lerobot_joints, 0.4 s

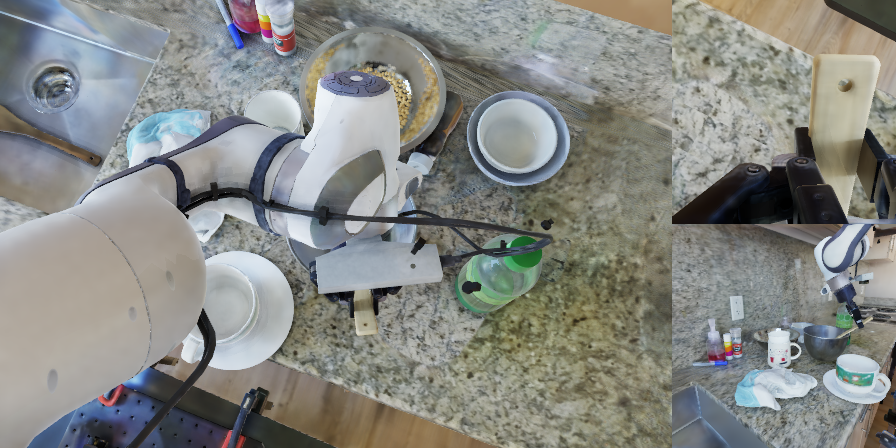R joints 2 8 -23 -127 -21 112 -38, 385 -235 331, -45 -23 -86, -46 89 0, 27. Camera 256 -247 1145, 26 10 -96, 36 -93 0
{"j1.pos": 1.8, "j2.pos": 8.0, "j3.pos": -22.6, "j4.pos": -127.1, "j5.pos": -20.7, "j6.pos": 112.3, "j7.pos": -37.7, "grip.pos": 30}

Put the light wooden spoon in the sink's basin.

{"j1.pos": 1.8, "j2.pos": 6.0, "j3.pos": -22.9, "j4.pos": -127.6, "j5.pos": -20.7, "j6.pos": 111.7, "j7.pos": -38.2, "grip.pos": 0}
